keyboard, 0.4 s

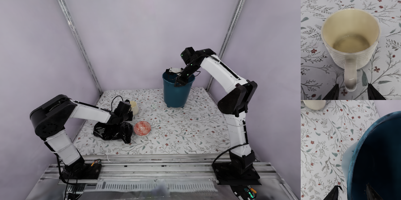R 163 372 609, -37 85 38, 34 -26 90, 41. L -189 585 531, 8 65 75, 99 1 -11, 40. Camera 650, -3 64 76, 100 4 0

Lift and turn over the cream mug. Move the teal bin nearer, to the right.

R> a3 f8 w4 x1 L> d1 f5 w7 x1
